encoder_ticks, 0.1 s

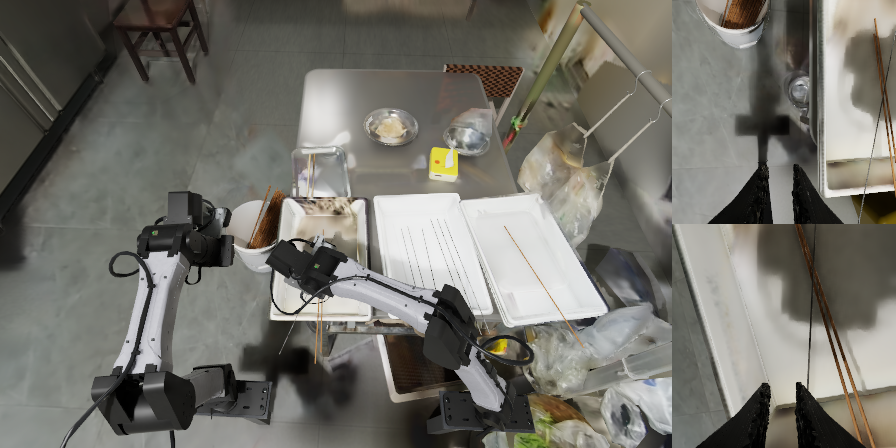R joints 64 128 118 -59 18 81, 269 133 127, 42 17 -89, -28 -91 -30, 18. L joints 7 72 73 -67 11 4, 281 315 215, 40 -14 -90, -2 -99 15, 18. Camera -105 41 951, 55 3 -84, 5 -100 0
2779,3501,3386,1378,2252,2965,18,2129,2871,2879,1281,2174,2092,18

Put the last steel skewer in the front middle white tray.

2790,3543,3419,1353,2281,2997,19,2129,2871,2879,1281,2174,2092,17
